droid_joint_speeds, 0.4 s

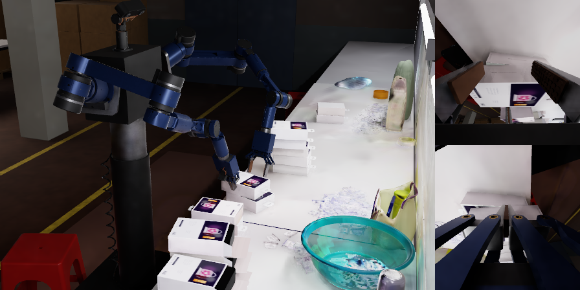R joints -15 80 -83 -107 -40 18, 371 68 102, 7 48 -88, -95 29 8, 0. L joints 21 44 -78 67 -54 76, 420 236 94, -10 -31 -95, 96 -29 0, 69. Camera 934 -1679 946, -32 88 -34, 94 34 0

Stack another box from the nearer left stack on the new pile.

[-0.05, 0.08, 0.11, -0.01, 0.03, -0.04, 1.00, 0.05, 0.07, 0.05, 0.03, 0.05, 0.00, 0.07]
